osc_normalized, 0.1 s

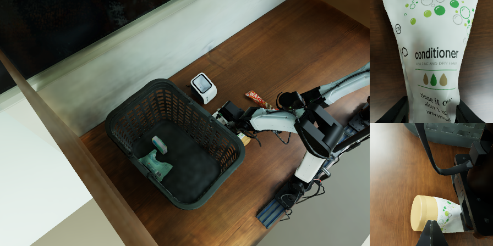R 259 230 93, 24 79 -57, 95 -7 30, 0. L 354 265 21, 30 -19 -94, -5 -98 18, 39. Camera 121 720 1011, 35 -28 -89, -64 -77 -1

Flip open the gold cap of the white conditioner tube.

[0.002, 0.027, -0.013, 0.003, 0.000, -0.007, 1.00, 0.000, 0.000, 0.000, 0.000, 0.000, 0.000, 0.44]
